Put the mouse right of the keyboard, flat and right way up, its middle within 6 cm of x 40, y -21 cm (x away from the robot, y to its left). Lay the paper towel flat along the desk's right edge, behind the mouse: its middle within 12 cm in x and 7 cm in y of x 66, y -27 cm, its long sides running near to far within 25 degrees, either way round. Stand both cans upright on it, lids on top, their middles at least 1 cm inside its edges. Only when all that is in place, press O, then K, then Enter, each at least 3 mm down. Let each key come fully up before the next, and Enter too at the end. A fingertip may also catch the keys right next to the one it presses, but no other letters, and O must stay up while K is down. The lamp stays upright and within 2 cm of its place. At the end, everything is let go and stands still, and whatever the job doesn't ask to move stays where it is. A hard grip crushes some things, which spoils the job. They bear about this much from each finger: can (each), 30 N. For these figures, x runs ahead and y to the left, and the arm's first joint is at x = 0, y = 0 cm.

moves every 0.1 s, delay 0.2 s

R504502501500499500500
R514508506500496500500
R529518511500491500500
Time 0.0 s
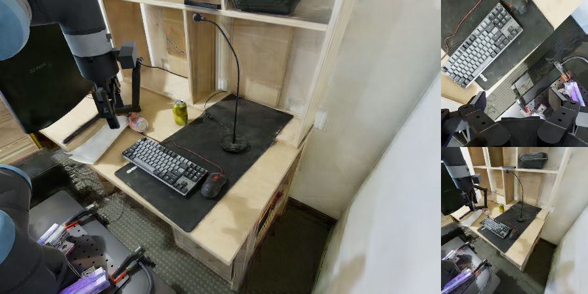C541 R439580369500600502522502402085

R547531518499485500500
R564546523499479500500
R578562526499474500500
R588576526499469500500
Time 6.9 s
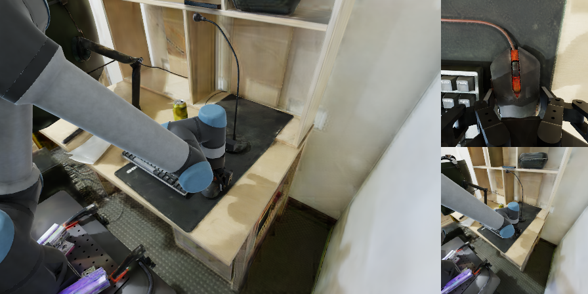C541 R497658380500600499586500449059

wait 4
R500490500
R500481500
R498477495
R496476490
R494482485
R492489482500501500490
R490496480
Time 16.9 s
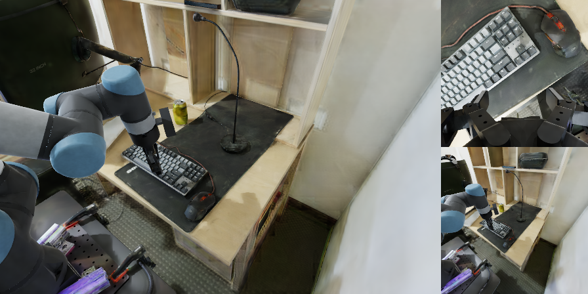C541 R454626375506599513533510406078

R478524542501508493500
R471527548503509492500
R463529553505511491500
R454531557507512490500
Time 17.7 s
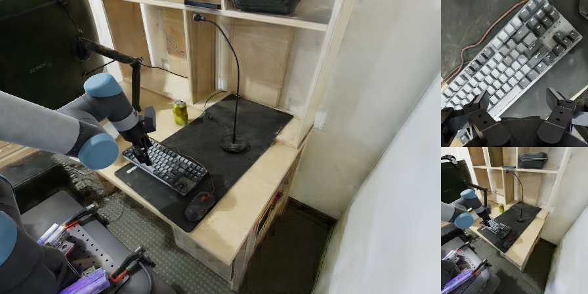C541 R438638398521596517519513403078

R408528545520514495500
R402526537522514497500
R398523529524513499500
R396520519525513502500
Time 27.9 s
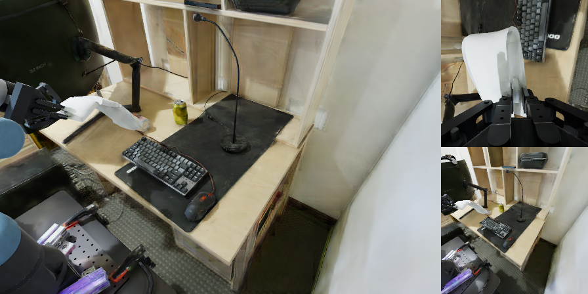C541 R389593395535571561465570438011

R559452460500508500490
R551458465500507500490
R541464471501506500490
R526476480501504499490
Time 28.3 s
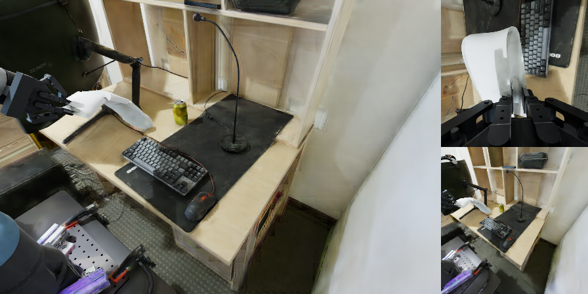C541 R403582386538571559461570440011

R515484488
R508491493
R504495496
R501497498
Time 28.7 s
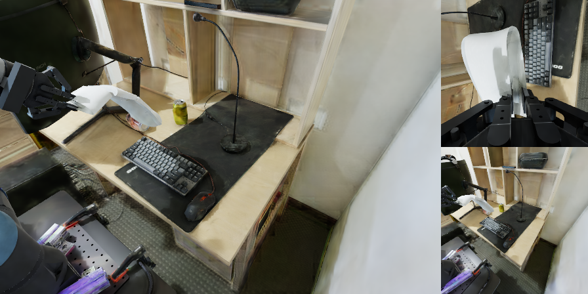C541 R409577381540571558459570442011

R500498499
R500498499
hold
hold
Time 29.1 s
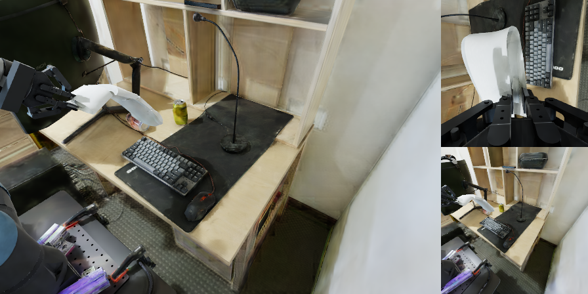C541 R409576381541571558459571442011

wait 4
R504501503
R515503509498500501490
R533506517497499501490
R556510525496499502490
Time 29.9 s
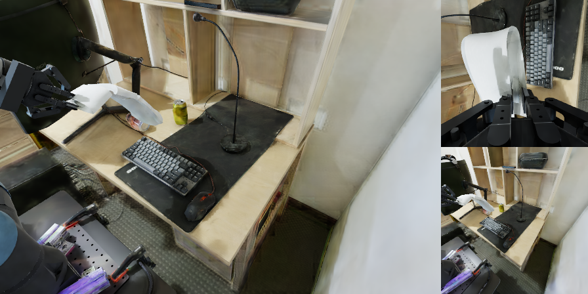C541 R410576381541571558460571442011

R582516530495499502490
R608524530495499502490
R632533524495499502490
R608529515497499502490
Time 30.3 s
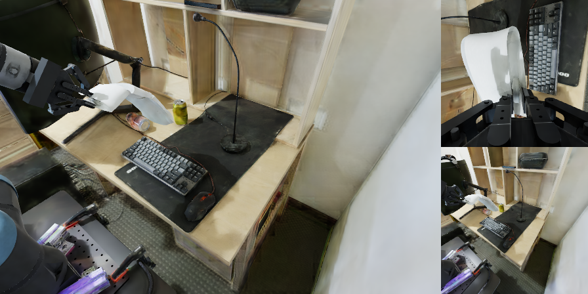C541 R424579387539573556459568439011

R622536504
R633544489
R607537487
R619546474501500501490
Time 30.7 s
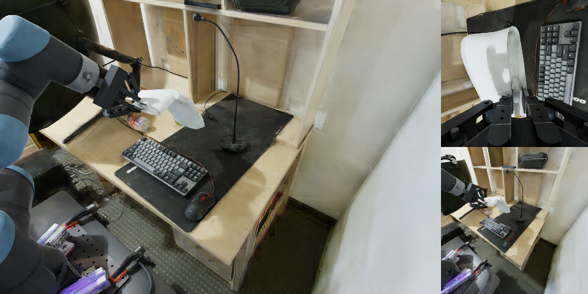C541 R453586391538575554459566437011

R624553459502500500490
R598544464
R601550452503501499490
R597552443504501498490
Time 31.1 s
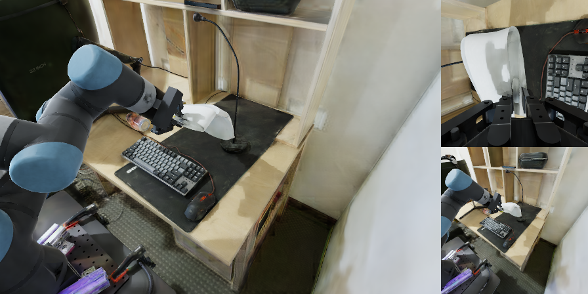C541 R482597384537575554458566437011

R592554437505501497490
R581551438505502497490
R560541449504501498490
R539528465503501498490
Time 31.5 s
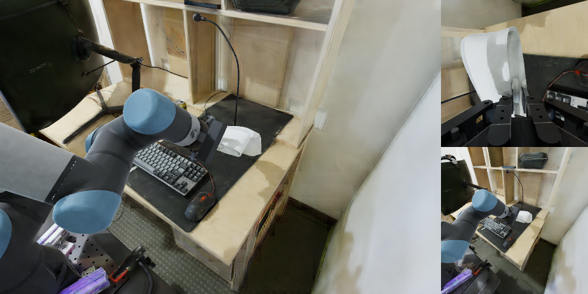C541 R505609371539573557459569440011

R522517479
R511509489
R505505495
R502503497
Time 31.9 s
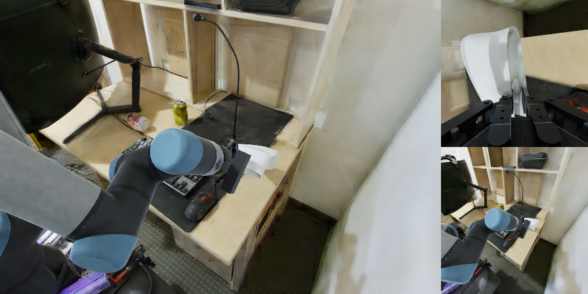C541 R514616363540571558460571442011

R501502499
hold
hold
hold
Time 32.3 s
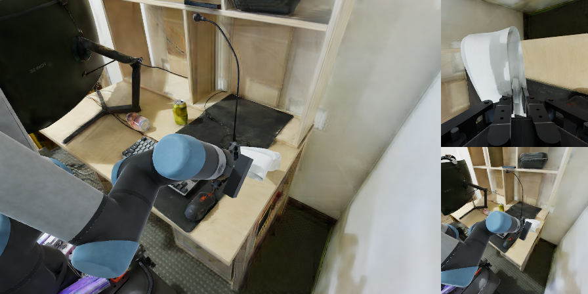C541 R515616362541570558460571442011

hold
R502503505
R504507508
R507511512
R509513514
R511514515
R510513514
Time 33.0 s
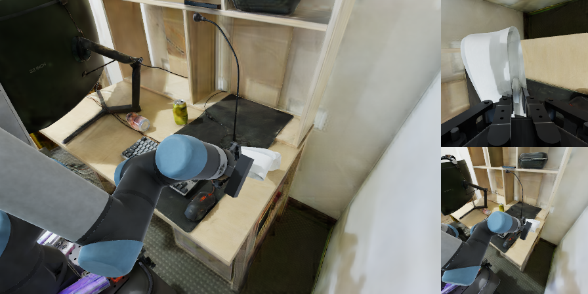C541 R516618364541570558460571442011

R510514513
R510515513
R510516513
R510517514
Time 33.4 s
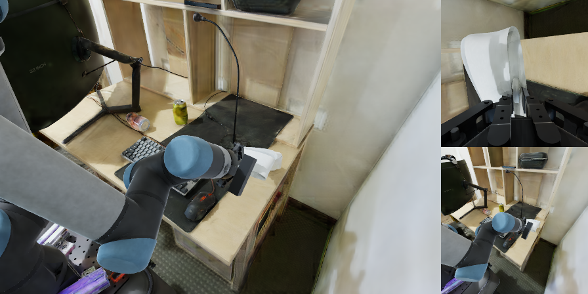C541 R518622368541570558460571442011

R510517514
R510518514
R510517514
R507519510
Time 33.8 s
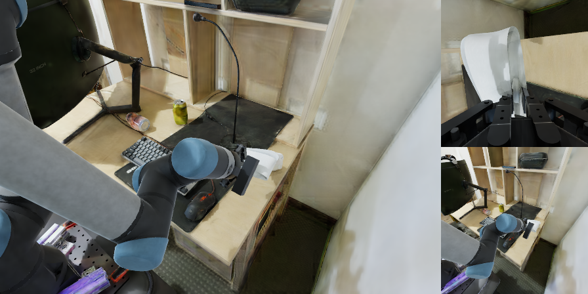C541 R520626371541570558460571442011

R504520505
R501522502
R500523499
R498525498
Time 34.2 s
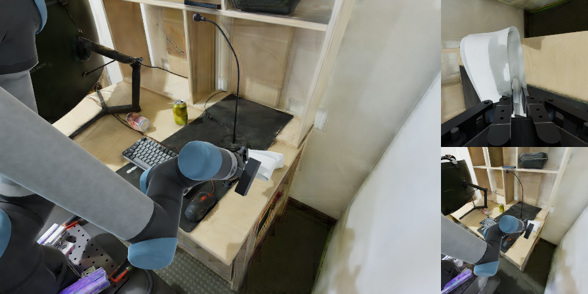C541 R522630373541570558460571442011

R497526497
R497526497
R497521497
R497521497
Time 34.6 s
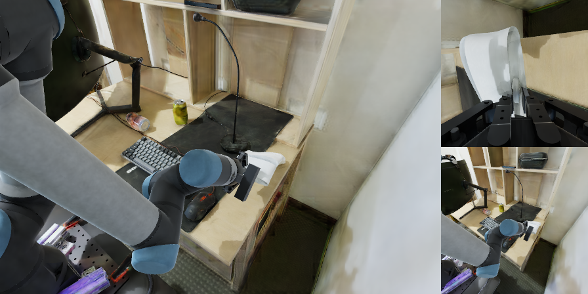C541 R522636373541570558460571442011

R497521497
R496523496
R496524496
R496524496
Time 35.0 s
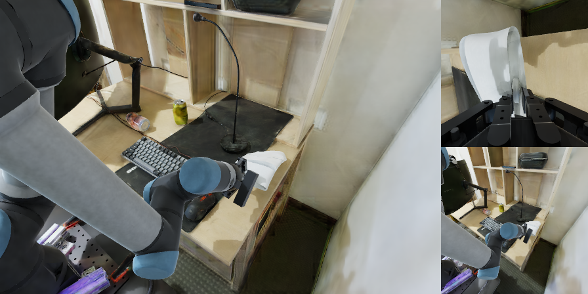C541 R522640372541570558460571442011

R496523496
R496521496
R496519497
R497516497
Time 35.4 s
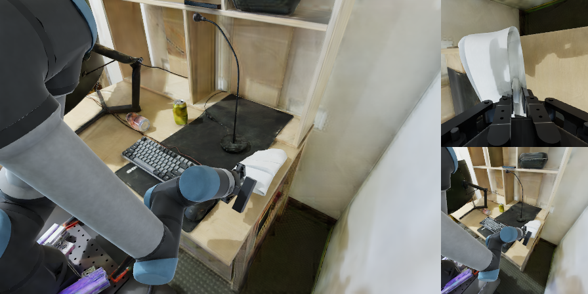C541 R521646371541570558460571442011

R497515497
R497514497
R497513497
R497512498
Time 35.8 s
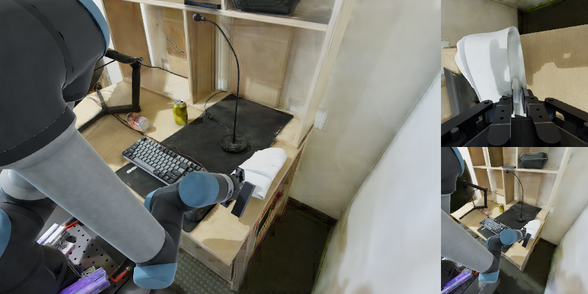C541 R521649370541570558460571442011

R497511498
R497510498
R497510498
R497509498
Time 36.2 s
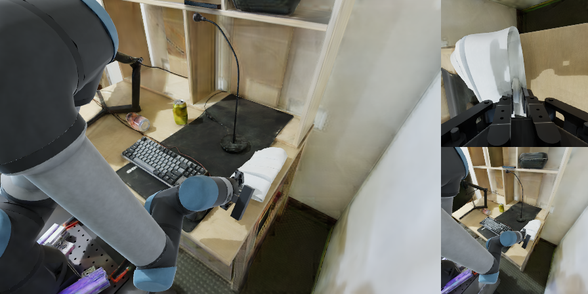C541 R520652370541570558460571442011

R497508498
R497507498
R498507498
R498506499
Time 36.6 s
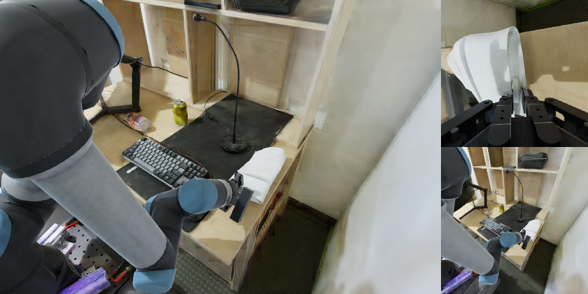C541 R520654370541570558460571442011

R498506499
R498505499
R498505499
R498505499
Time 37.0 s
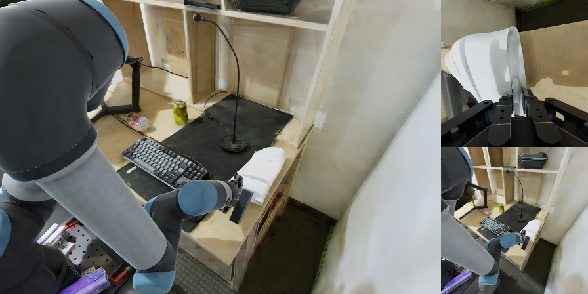C541 R520655369541570558460571442011

R498505499
R498505499
R498506499
R498506498
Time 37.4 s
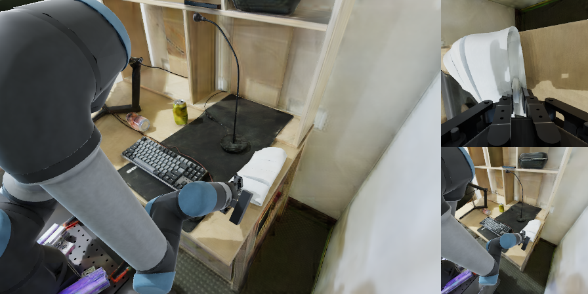C541 R520656369541570558460571442011

R498505498
R498504499
R498503499
R498502499
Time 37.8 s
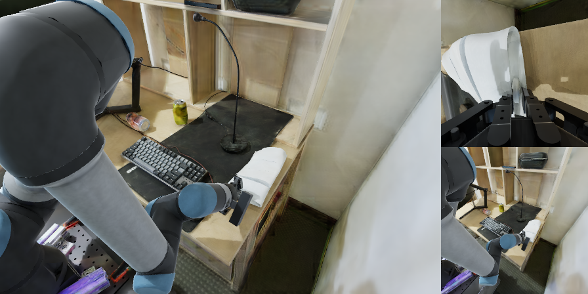C541 R520657369541570558460571442011

R498502499
hold
hold
hold
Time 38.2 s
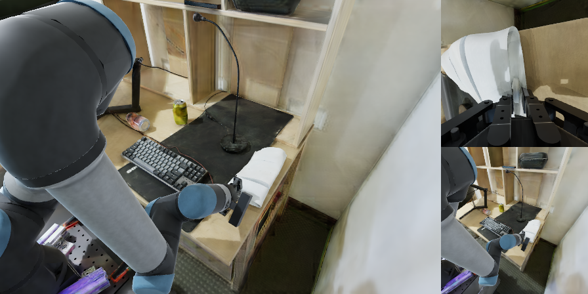C541 R519658369541570558460571442011

hold
hold
R500499501500500500514
R501499501500500500512
R501499501500500500512
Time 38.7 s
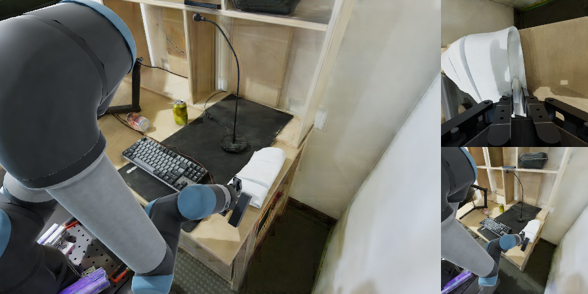C541 R519658369541571558460571442011

R501499501500500500512
R501499500500500500510
hold
hold
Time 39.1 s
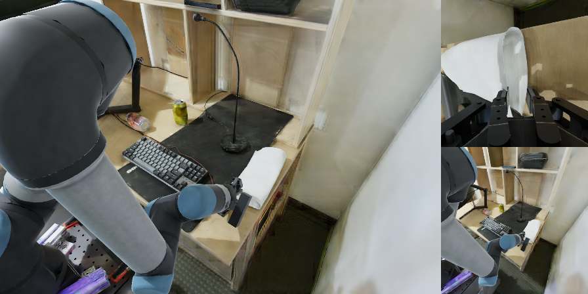C541 R519658369540571558459571442023

hold
hold
hold
hold
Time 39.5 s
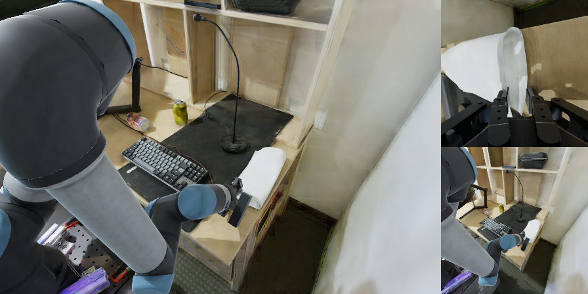C541 R519658369540571558459571442023

hold
hold
hold
hold
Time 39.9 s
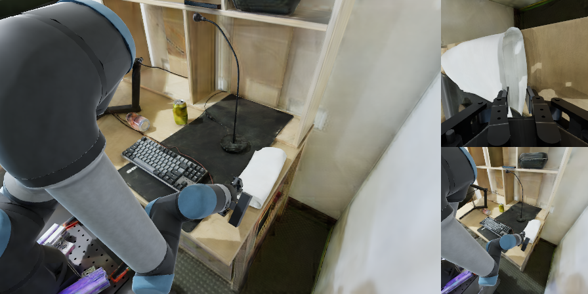C541 R519657369540571558460571442023

hold
R498498498500500500540
R496495495500500500540
R490487489499500501540
R484480485498500501540
R473471489495500504540
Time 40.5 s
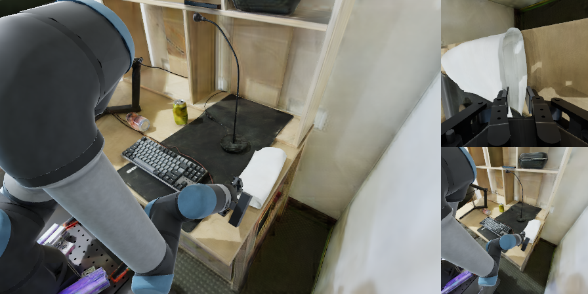C541 R519657368541571558460571442031

R464465494492500506540
R453459506487501510527
R445456516483501512522
R441455523481501514518
